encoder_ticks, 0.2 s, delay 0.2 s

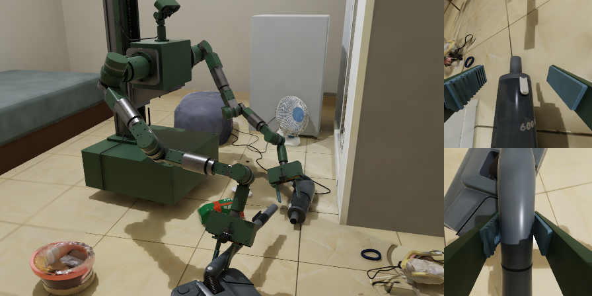R joints 153 -63 -128 -32 12 91 89, 671 -670 160, -9 -54 -84, -100 8 6, 38. L joints -125 -106 131 -41 -39 35 74, 734 -60 116, 36 -64 -68, -90 -5 -43, 86. Torso joints 149. Base. Camera 1082 -1608 918, -37 86 -34, 92 40 0
3789,1327,597,1685,2182,3078,3057,38,630,843,3536,1587,1600,2451,2889,86,149,0,0,2048

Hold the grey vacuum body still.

3793,1316,596,1717,2179,3058,3061,18,612,833,3526,1642,1564,2429,2938,86,149,0,0,2048
